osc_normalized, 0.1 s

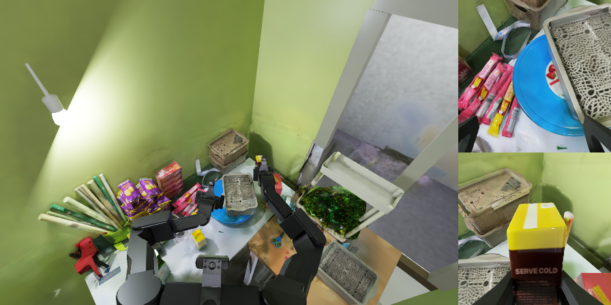R 670 -203 337, 88 7 -46, 8 -100 -1, 35. L 518 54 274, 71 -5 -70, -14 -99 -8, 95. Camera -108 -43 1290, 68 1 -73, 3 -100 1

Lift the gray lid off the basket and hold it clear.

[-0.008, -0.020, 0.004, -0.003, 0.039, -0.008, 1.00, 0.077, -0.041, -0.043, -0.040, 0.020, 0.139, -0.92]
